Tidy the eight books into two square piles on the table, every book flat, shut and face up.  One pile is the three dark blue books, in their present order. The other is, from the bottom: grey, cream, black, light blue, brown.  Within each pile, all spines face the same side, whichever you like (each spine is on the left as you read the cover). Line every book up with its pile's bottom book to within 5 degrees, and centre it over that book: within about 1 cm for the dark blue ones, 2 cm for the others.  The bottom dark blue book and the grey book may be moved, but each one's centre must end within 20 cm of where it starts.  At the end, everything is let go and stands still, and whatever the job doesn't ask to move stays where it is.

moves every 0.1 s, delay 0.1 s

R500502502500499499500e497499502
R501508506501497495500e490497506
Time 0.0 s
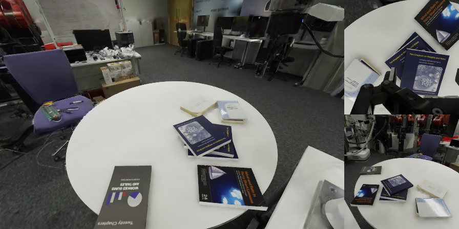C536 R572545359498600494419495441087e639461264

R501518514502494490500e479494514
R501530523504489483500e465491524
R499542533505483478500e452489537
R495553539504478475500e442490550
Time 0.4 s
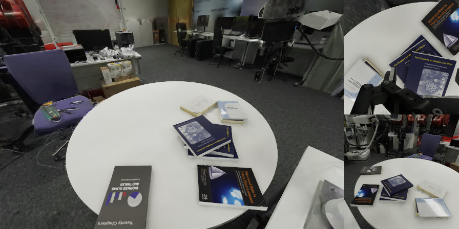C536 R573550361508600496422504437087e634460267

R489564542501473474500e437494564
R481574541497468475500e435500577
R471584536493463478500e439509588
R460593528490459483500e445518596
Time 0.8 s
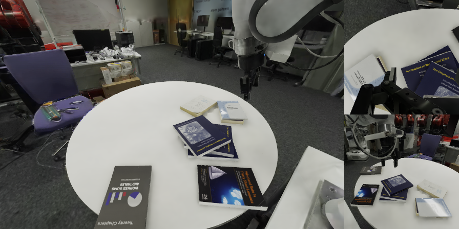C536 R572569369535594504446523419087e619459282

R448598518487457489500e454528600
R436598504484457496500e464537601
R424593492482458504500e478544601
R414582482481460511500e490550597
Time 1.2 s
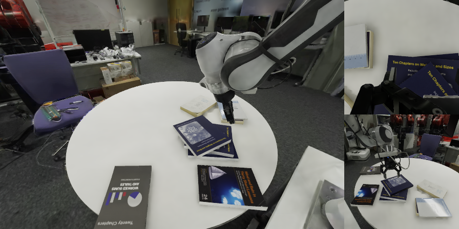C536 R559597371544589511488517402087e606465307

R408567476481463517500e500554590
R404550472483467521500e508555581
R406532473485472524500e515555571
R412516477487477525500e518552561
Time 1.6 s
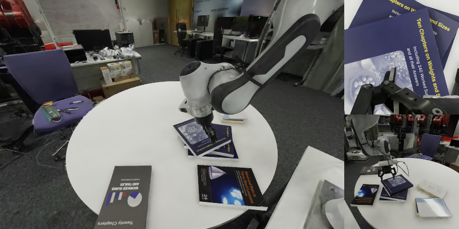C536 R535617361528596509525502403087e604478330

R422504483489482524500e520546550
R437497490491487520500e518539539
R455495495494491515500e514529527
R472496499496495510500e509519517
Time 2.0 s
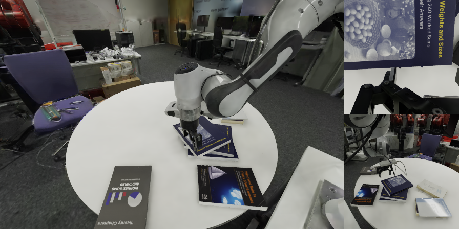C536 R516619355509600503540499409087e608488343

R483497502498497506500
R490498503500497504500
R492497504501497503500
R493497504501498503500
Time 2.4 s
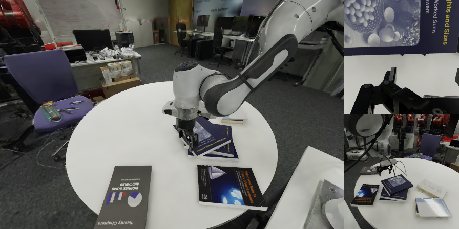C536 R510619354502600499543498410087e610493347

R494497504501498503500
R495498504
R497499503
R499500502
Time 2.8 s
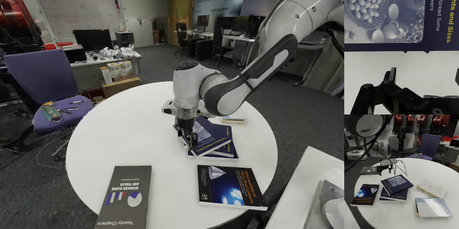C536 R509619355501600500544500410087e610493347

R499500500
hold
hold
hold
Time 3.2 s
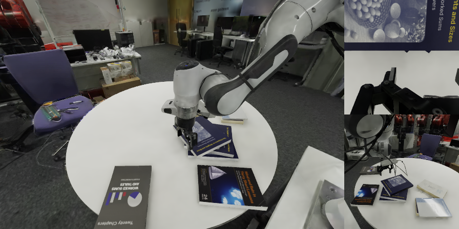C536 R509619355500600500545500411087e610493347

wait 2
R500513500
R500527500
R500540499
R499548498
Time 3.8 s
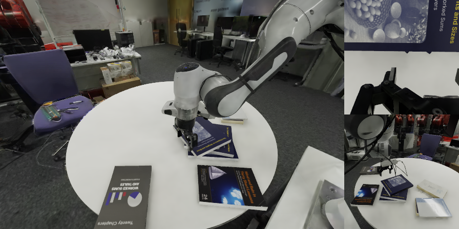C536 R509621355499600500546500411087e610495348

R497537498
R496523499
R501510504
R507502509502503500500
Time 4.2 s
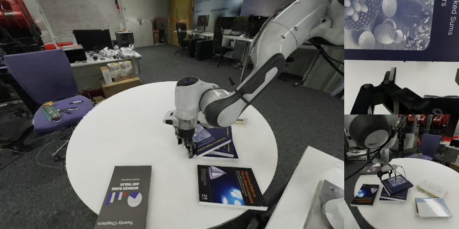C536 R509631354499600498547499412087e608500351

R516500510502499499500
R523499509502496499500
R529499506501491499500
R534498503501488499500
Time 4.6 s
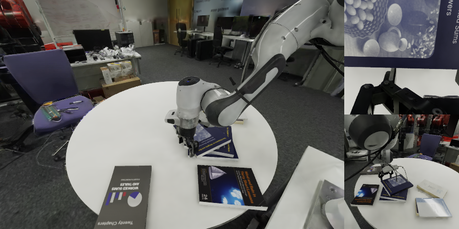C536 R511632356499600498548499412087e609501352

R540497504502484499500
R545497506503482498500
R548497510504482497500
R550497513504482497500
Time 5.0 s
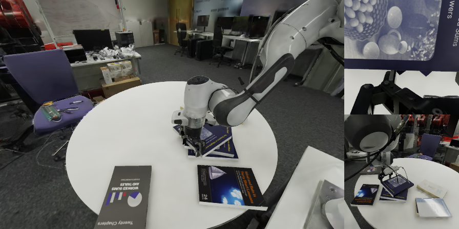C536 R517632355496600496560499420087e615500352

R549497515504483496500
R548497516504483496500
R544497517505485496500
R541497518505487496500
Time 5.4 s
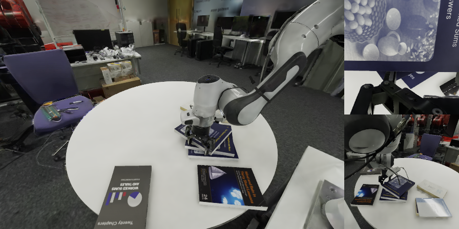C536 R525632357496600496573500432087e622499352

R540497519505488496500
R538496519505489496500
R533495518505493496500
R527494516505496496500
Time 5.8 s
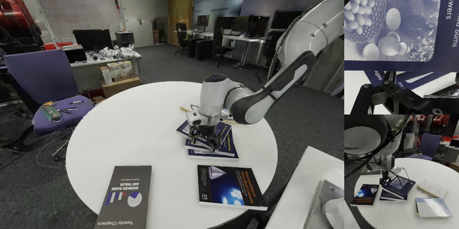C536 R531632358496600496581501442087e627498351

R523495514505499496500
R519495513505500496500
R518495512504500495500
R518495512504501496500
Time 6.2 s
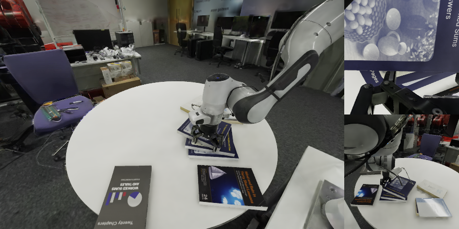C536 R533632359496600496583501444087e629497351

R517496511504501496500
R514497510503501496500
R510498507502501497500
R506500504
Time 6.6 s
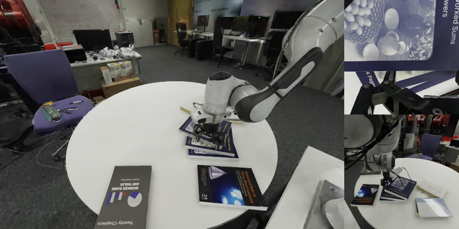C536 R536630361498600499583501445087e629494349

R503500501
hold
hold
R498501499
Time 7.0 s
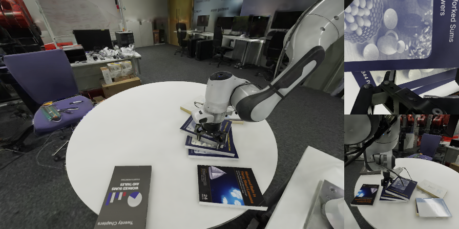C536 R538630362500600500583500444087e629493348

R498501499
R498501499
R498501499
R498501499
R498501499
R498501499
R498501499
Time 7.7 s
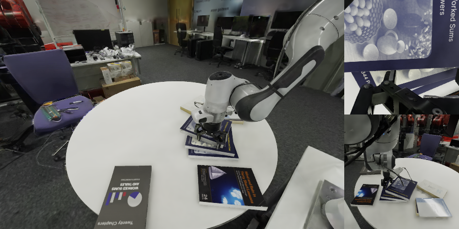C536 R538630362500600500583500444087e628493348

R498501499
R498501499
R498501499
R493498492
R489495485
R489475485
